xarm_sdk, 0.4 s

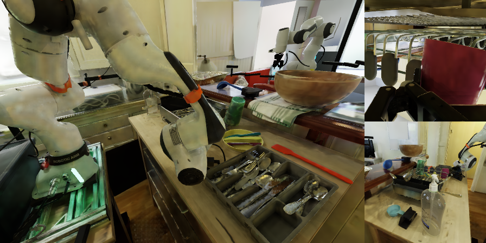R 517 -134 94, 58 81 -11, -81 58 0, 72. Camera 181 -646 425, 42 80 -44, 87 -49 -6
arm.set_servo_cartesian([516.7, -133.6, 93.6, -179.7, 83.7, -125.5])
arm.set_gripper_position(728)

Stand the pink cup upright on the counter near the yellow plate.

arm.set_servo_cartesian([513.4, -142.8, 157.5, -180.9, 82.8, -126.7])
arm.set_gripper_position(323)
